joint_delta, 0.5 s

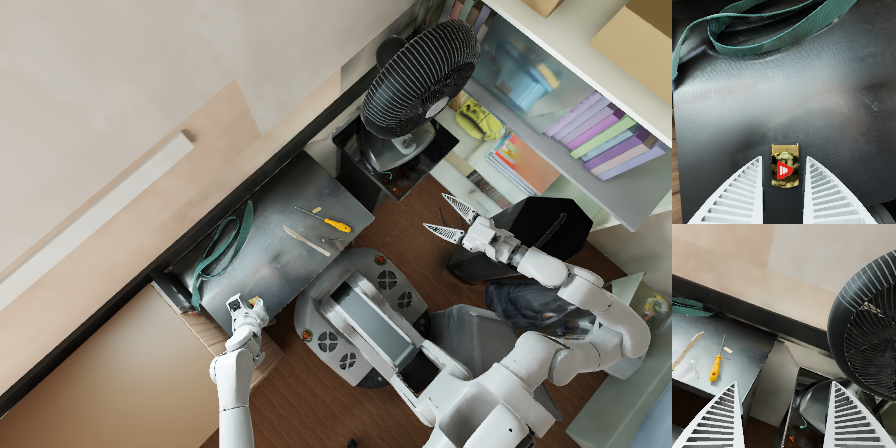R joints -141 -38 93 -162 86 -61 0, 392 -360 271, 89 8 -45, 22 -94 28, 92. L joints -31 52 127 -92 -131 50 26, 605 250 62, 33 -9 -94, -25 -97 0, 40. Camera 415 35 1300, 15 -15 -98, -70 -71 0

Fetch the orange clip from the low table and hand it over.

R459473443540413540543490 L500500500500500500500501
